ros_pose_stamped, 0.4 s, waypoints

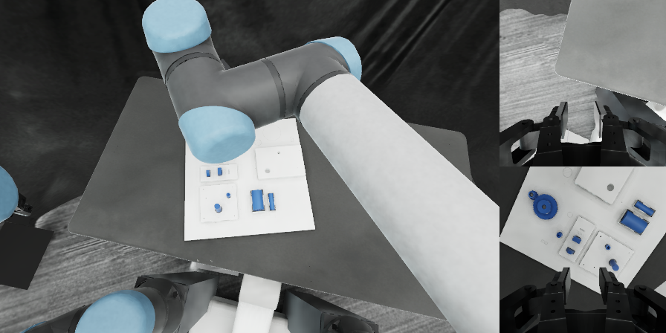R 388 155 263, 0 0 -100, -71 -71 0, 31. L 164 506 268, 0 0 -100, 26 -96 0, 29. Camera 143 26 758, 37 7 -93, 18 -98 0
right_pose: {position: {x: 0.3880, y: 0.1554, z: 0.2626}, orientation: {x: 0.924, y: -0.383, z: 0.001, w: 0.002}}
right_gripper: {position: 0.0309}
left_pose: {position: {x: 0.1639, y: 0.5059, z: 0.2679}, orientation: {x: -0.991, y: -0.133, z: 0.002, w: 0.001}}
left_gripper: {position: 0.0289}

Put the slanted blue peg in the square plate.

finished: true
